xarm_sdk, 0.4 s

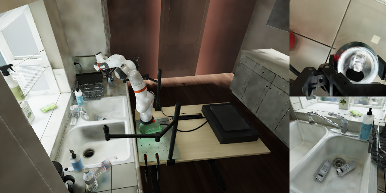R 349 -538 116, -24 -8 -97, -40 92 2, 66. Camera 128 1158 1090, -8 -80 -59, -99 10 0
arm.set_servo_cartesian([348.8, -537.9, 115.7, 178.8, -14.6, -156.0])
arm.set_gripper_position(642)

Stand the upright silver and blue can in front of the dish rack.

arm.set_servo_cartesian([346.7, -550.2, 94.0, 180.0, -15.1, -156.6])
arm.set_gripper_position(633)
